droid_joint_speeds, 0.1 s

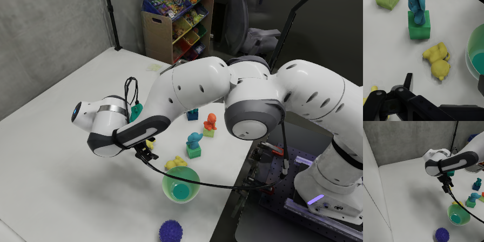R joints 21 65 -4 -58 -11 85 -20, 590 124 149, -49 -41 -77, -66 75 2, 87. Camera 257 523 892, 32 -58 -75, -88 -47 0

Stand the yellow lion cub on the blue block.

[0.01, 0.08, 0.01, -0.04, 0.01, 0.14, 0.06, 0.00]
